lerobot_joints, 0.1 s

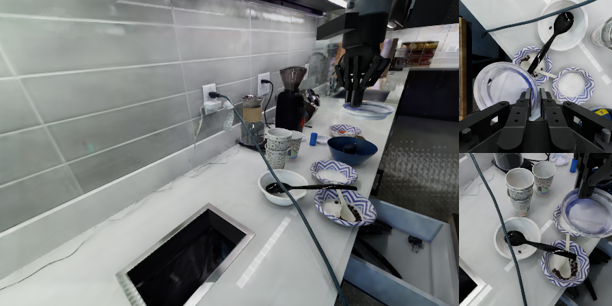R joints -177 -78 71 -76 -91 -96, 540 160 316, -13 -2 -99, 98 16 -13, 10. Camera 94 433 426, 88 5 -48, 2 -100 -6
{"j1.pos": -176.9, "j2.pos": -77.6, "j3.pos": 70.8, "j4.pos": -75.6, "j5.pos": -90.8, "j6.pos": -96.0, "grip.pos": 12}

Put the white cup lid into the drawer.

{"j1.pos": -179.8, "j2.pos": -79.8, "j3.pos": 70.0, "j4.pos": -73.2, "j5.pos": -91.3, "j6.pos": -99.4, "grip.pos": 1}
